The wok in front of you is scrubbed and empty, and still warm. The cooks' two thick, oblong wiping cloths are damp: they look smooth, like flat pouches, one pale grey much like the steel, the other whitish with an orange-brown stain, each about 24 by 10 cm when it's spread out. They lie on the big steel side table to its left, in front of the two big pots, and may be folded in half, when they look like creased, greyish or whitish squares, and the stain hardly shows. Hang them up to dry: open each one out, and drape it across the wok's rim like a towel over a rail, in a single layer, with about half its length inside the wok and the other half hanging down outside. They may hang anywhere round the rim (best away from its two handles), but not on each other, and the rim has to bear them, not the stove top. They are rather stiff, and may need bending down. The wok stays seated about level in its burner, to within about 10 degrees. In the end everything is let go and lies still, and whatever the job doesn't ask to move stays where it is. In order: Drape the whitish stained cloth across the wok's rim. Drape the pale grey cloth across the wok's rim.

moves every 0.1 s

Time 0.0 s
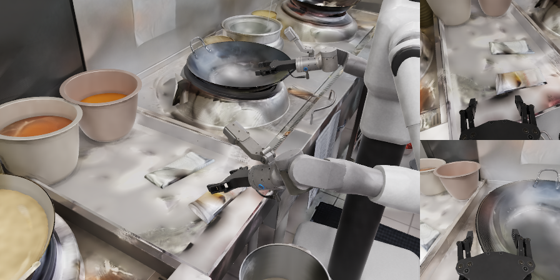C535 R547661595406524524525502597073e684654551 L509667438447558561574498567073e622642397

R502495505 L498504504498500498500
R504489511 L496507508496500496500
R507480519 L492511515493501495488
R509474524 L490514519491501493488
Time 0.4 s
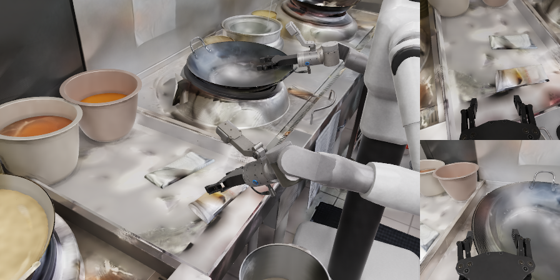C535 R549656600406525523525503597073e685653553 L507672442451567556574497568065e617641396

R508475524 L491512519492501493492
R509478526 L490514519492502494489
R510479529 L489518519491501493490
R511480530 L489517519491501493494
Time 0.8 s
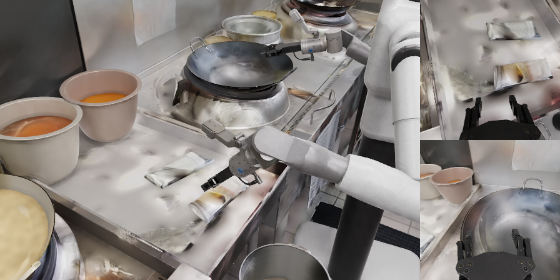C535 R553648610406525523525503597073e685653559 L503678449459578547574498567052e604640395

R511485532 L489520520491501494492
R512490534 L489524519492501494493
R513493537 L490526520492501493500
R508495523 L492515511495501496500
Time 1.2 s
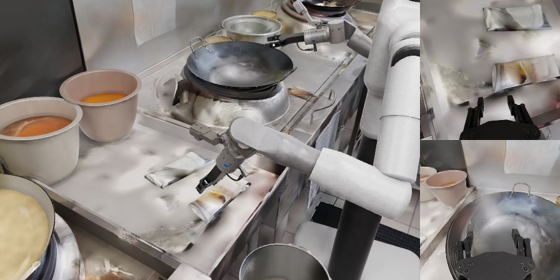C535 R558644622406524523525502597073e685651565 L500688456467586538574499567045e592640399

R508496523 L493514512496501497494
R510496528 L492522513494500495494
R513494537 L491526519493501494500
R508496524 L493516512496501497500
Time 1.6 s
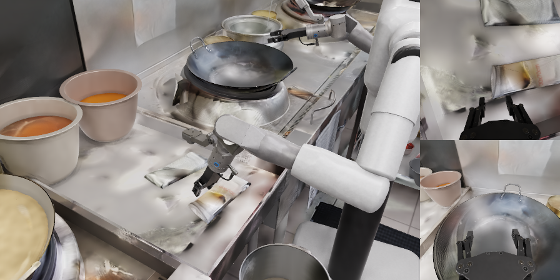C535 R562642633406525523525502597073e686649571 L497696461472591531575500566039e584641404

R508496524 L495509508498500498500
R510495529 L496509505498500498500
R513493537 L496510508497500498500
R508495524 L498507505
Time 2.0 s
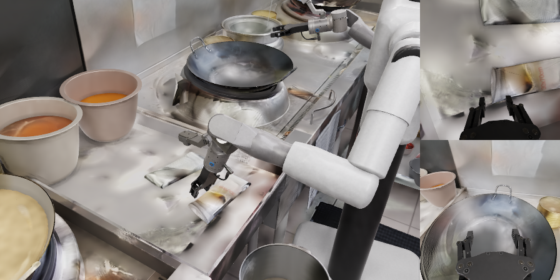C535 R566641643406525523525502597073e686647576 L495700464475593528575500566039e580641408

R507496521 L499502503e496497499
R507496521 Le498496496
R508496523 L499500497
R506496518
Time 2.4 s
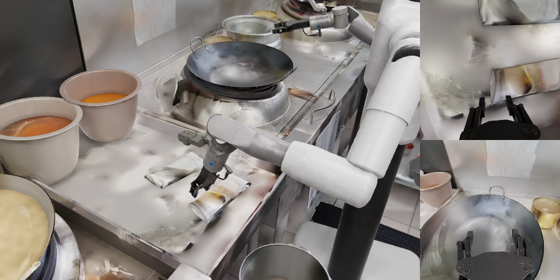C535 R569640652406525523525502597073e686645581 L495700464475593528575500566039e579640407

R505497515
R504497511
R503498509
R503498508
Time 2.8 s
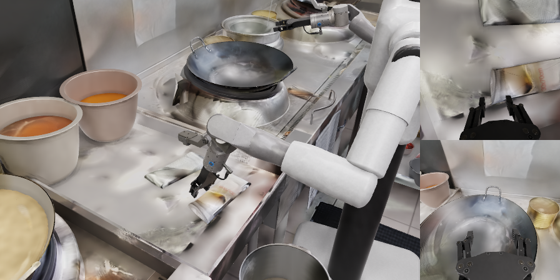C535 R570639655406525524525502597073e686644582 L495700464475593528575500566039e579640407

R502498507
R502497506
R502497506
R502498506
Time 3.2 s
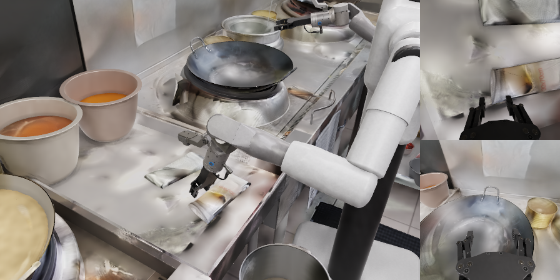C535 R571639657406525524525502597073e686643584 L495700464475593528575500566039e579640407

R502498506
R501498504
R500498502
hold
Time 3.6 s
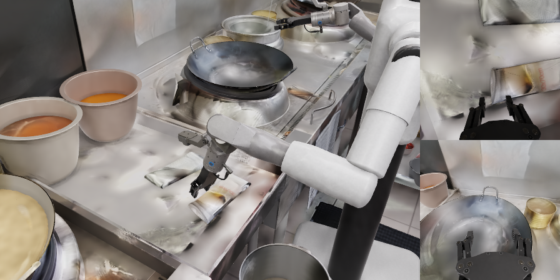C535 R571638658406525524525502597073e685643584 L495700464475593528575500566039e579641407

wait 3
L500505501
L499510501
L499522503
L498530503
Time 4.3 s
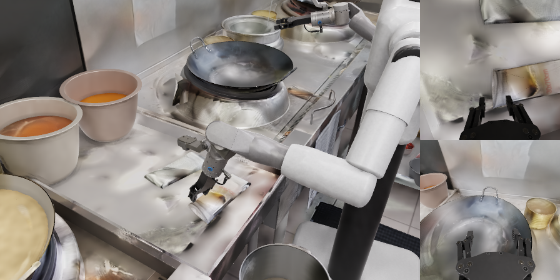C535 R571638658406525524525502597073e685643584 L494706464474593528575501566039e580642409

L499530504
L499527503
L498519503
L499514503
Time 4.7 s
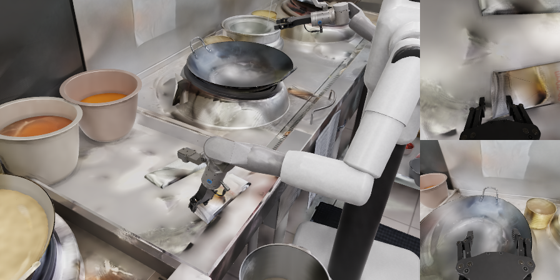C535 R571638658406525524525502597073e685643584 L494716465475593528575500566039e580645413

L498508503
L499506502
L499503502501500500485
L499503502500500500485
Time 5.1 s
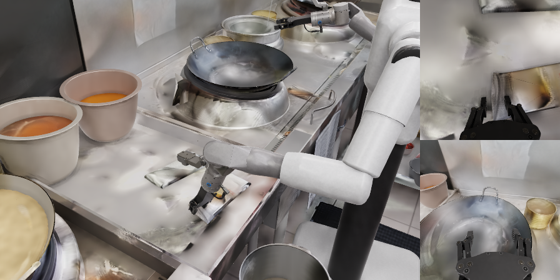C535 R571638658406525524525502597073e685643584 L494719465475593528575500566030e580645414

L499502502500500500479
L499502502500501500487
L499501501500501500481
L500501501501500500487
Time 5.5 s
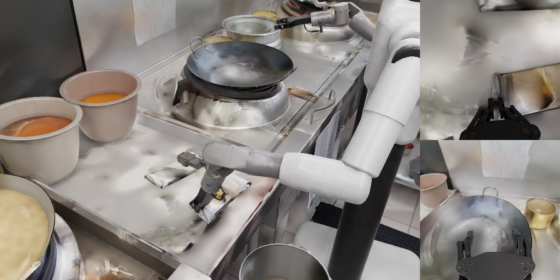C535 R571638658406525524525502597073e685643584 L493720466475593528575500566010e580645414

L499500501501500500492
L500500501500500500492
L500496501500500500492
L500493502
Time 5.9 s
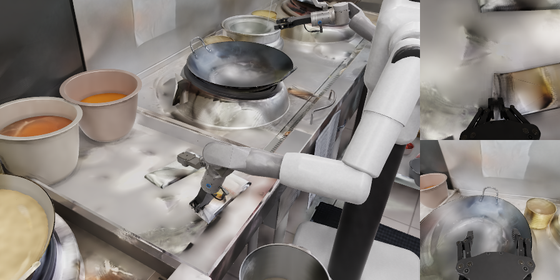C535 R571638658406525524525502597073e685643584 L494719466476593528575500566009e580645414

L500486502
L501480503499500499492
L504474506497500498492
L506469510496500497492
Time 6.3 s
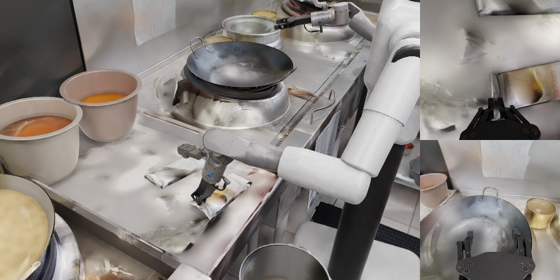C535 R571638658406525524525502597073e685643584 L496711467478594525575500567009e577642412

L507470508496501496492
L502480508497501498492
L502479502491499498492e456435476
L505480503492499497492e461441485
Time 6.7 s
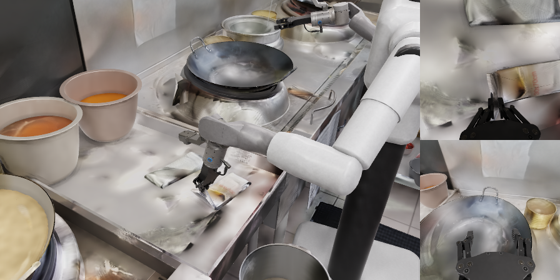C535 R571638658406525524525502597073e685643584 L498704472483595524575497566009e568630406

L505480498492499497492e469449490
L501487493494499498492e482467495
L496493494497500501492
L498498499
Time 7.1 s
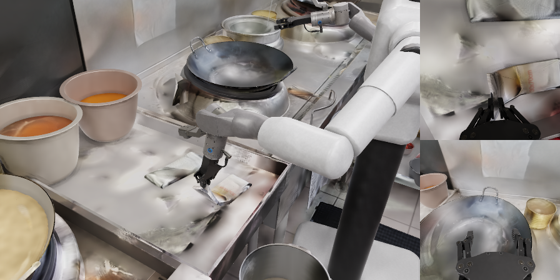C535 R571638658406525524525502597073e685643584 L499700471484597518575500566009e561619404

hold
hold
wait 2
L502495503499502501492
L504492505499504501492
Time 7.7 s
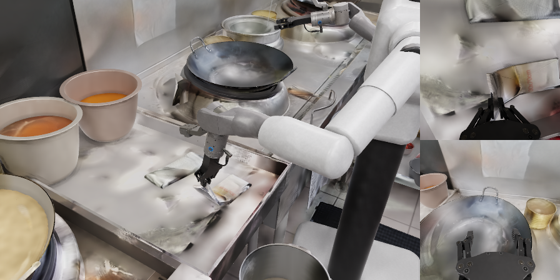C535 R571638658406525524525502597073e685643584 L499699472484597518576501565009e561618404

L507482510498509503492
L510474513497513504492
L513467518496516506492
L514463520496517507492
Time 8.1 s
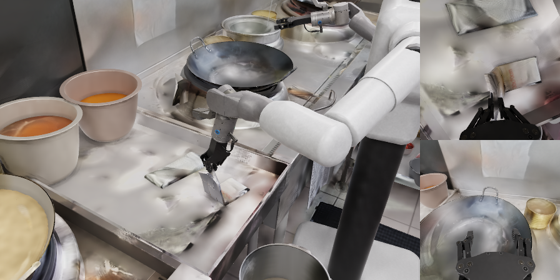C535 R571638658406525524525502597073e685643584 L504688478481597517587508549009e558608403

L514461521496517507492
L513461521496517507492
L508460524497518508492
L504458527498518508492
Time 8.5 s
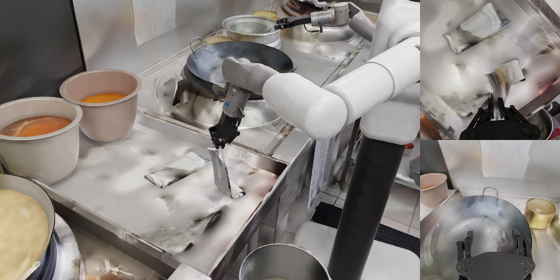C535 R571638658406525524525502597073e685643584 L510671488476595518595520523009e552593406

L499456532498517508492
L494456535498517508492
L493456538499518508492
L494458538500517507492
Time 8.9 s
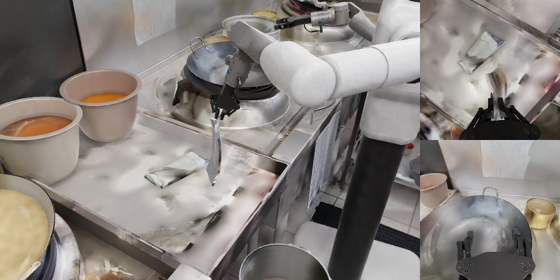C535 R571638658406525524525502597073e685643584 L509654504472593524596529498009e548581413

L501463537500517508492
L507467536501517508492e497471518
L516476533501515507492e499476514
L518482528501513507492
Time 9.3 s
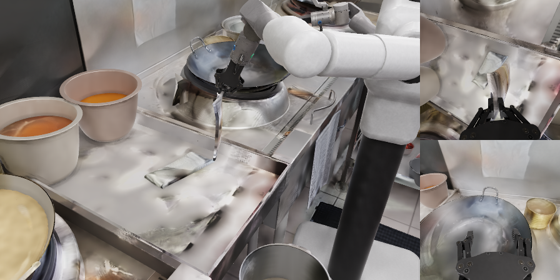C535 R571638658406525524525502597073e685643584 L513644516469590531590538480009e547573419

L518487523501512505492
L517487523501511505492
L519486526501512506492
L519486525501512505492
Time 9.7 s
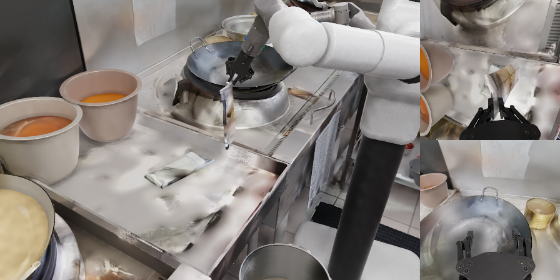C535 R571638658406525524525502597073e685643584 L521640526469587538583545466009e546569423

L518486524502512505492e501485511
L519485526503512506492e501485512
L518487523502511505492
L518488524502512504492
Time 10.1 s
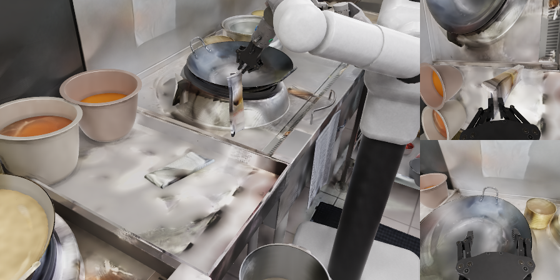C535 R571638658406525524525502597073e685643584 L529634535470584546573551455009e547565427

L519486526503512505492
L519486524503511505492
L519486525503512505492
L519485526503513505492
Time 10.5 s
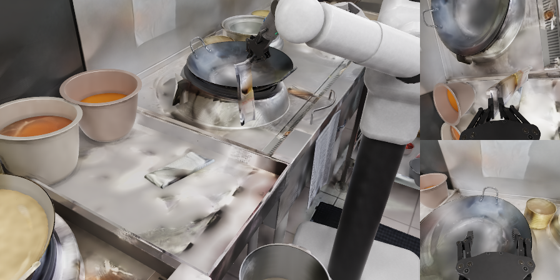C535 R571638658406525524525502597073e685643584 L537629546474579555561558445009e546562432

L518487524503511504492
L517486524503510504492
L519485527504512504492
L518486524504511504492e497502511
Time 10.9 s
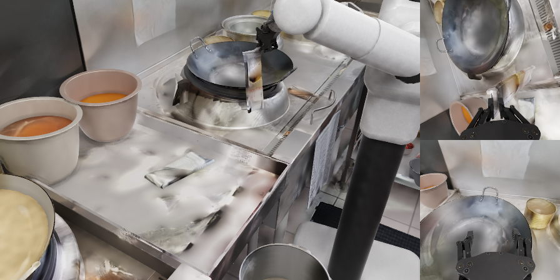C535 R571638658406525524525502597073e685643584 L545624556480575563548563439009e546560437

L517487523504511503492e497505511
L520487526504512502492
L517488525504511503492
L518488525505511503492
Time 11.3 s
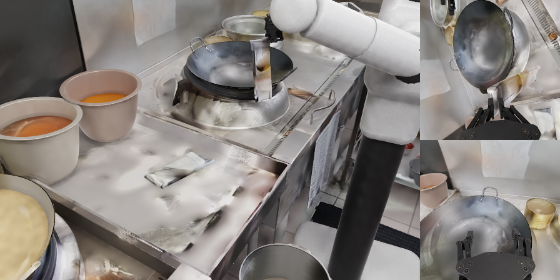C535 R571638658406525524525502597073e685643584 L553619566488571570535569436009e546561442

L519487526505512503492
L517487524504510503492
L511490528505508503492e497508518
L508492533506508503492e496512522
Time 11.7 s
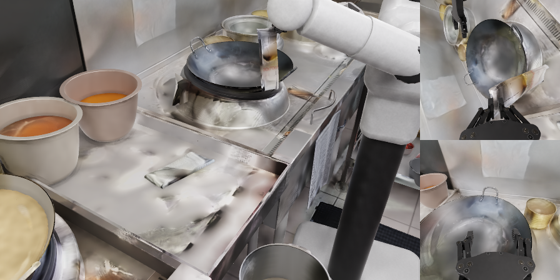C535 R571638658406525524525502597073e685643584 L559614577496565576522575438009e545562448

L506496527505506501492
L499498528505502502492
L493500533506500503492
L492502534506500503492
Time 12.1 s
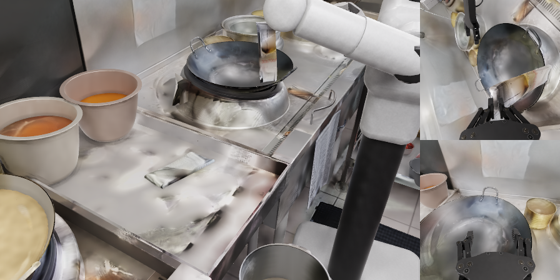C535 R571638658406525524525502597073e685643584 L559613589497558581517581443009e545566457

L490508533506500503492
L489512533507499503492e498524524
L492512525505499502492e498522518
L496521516
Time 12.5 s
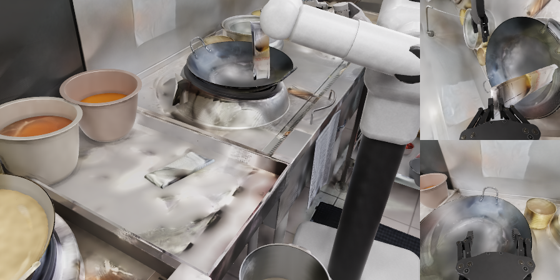C535 R571638658406525524525502597073e685643584 L555617601494551586515586450009e544573465

L497529512503500501492
L498526506
L501527497
L502529492
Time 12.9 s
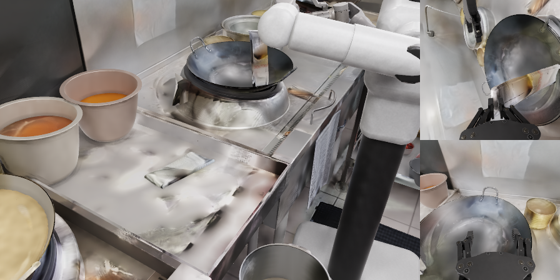C535 R571638658406525524525502597073e685643584 L555627602494548587514587453009e544579467

L503531489e496522493
L505526483e495521488
L508524478
L507520481
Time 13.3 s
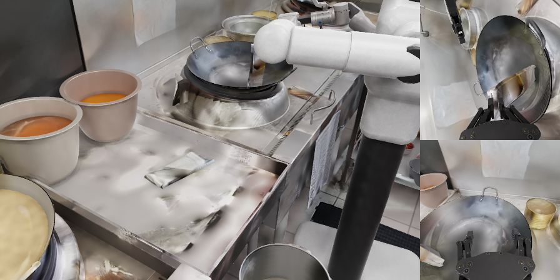C535 R571638658406525524525502597073e685643584 L557638595494549587514587452009e542586462

L508519478
L508517472
L508517474
L508517475
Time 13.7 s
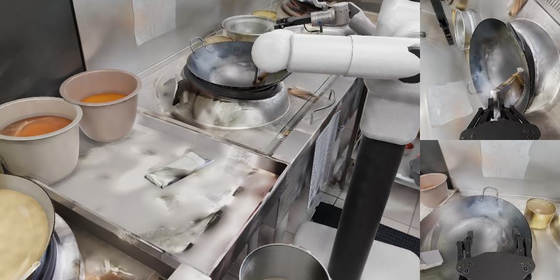C535 R571638658406525524525502597073e685643584 L560644585494549587514587452009e541588455

L509519472
L508518475e499514480
L508520477e500516482
L509523476
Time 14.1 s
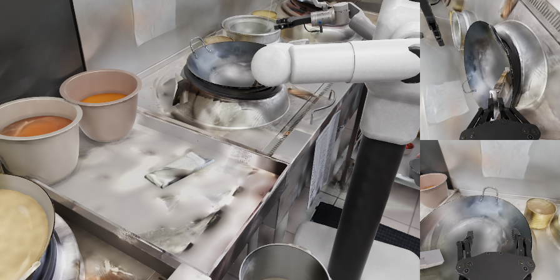C535 R571638658406525524525502597073e685643584 L563651575493549587514587453009e540593447

L507518481
L506522484
L505527484
L504522488
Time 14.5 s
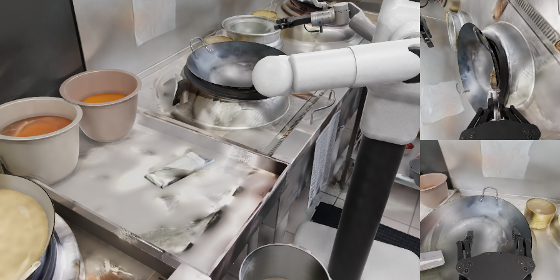C535 R571638658406525524525502597073e685643584 L565660569494549587514587452009e541597443

L503522492
L502528492
L502538493e505525498
L501538497e506527501
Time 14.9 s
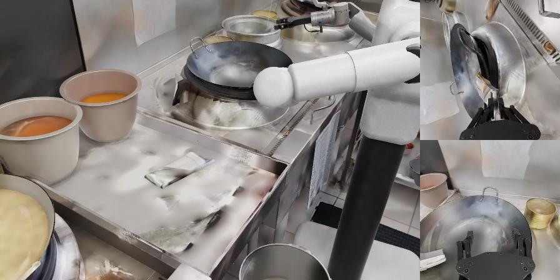C535 R571638658406525524525502597073e685643584 L566671566494549587513587453009e542604443

L499538503
L498536507
L497532511
L496526512
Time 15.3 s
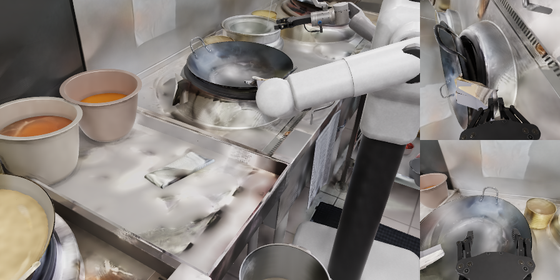C535 R571638658406525524525502597073e685643584 L565684570494549587514587452009e544612447

L497520511
L497516509
L498513508
L498510507
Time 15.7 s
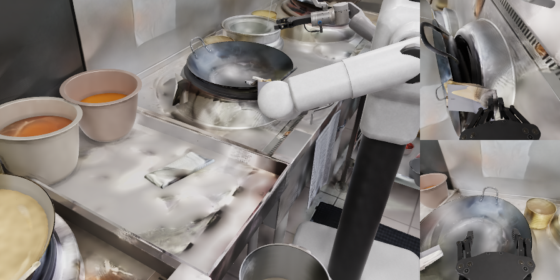C535 R571638658406525524525502597073e685643584 L564690573494549587514587452009e545616451

L498508506e504509503
L498506505e504508502
L499505504
L499504505
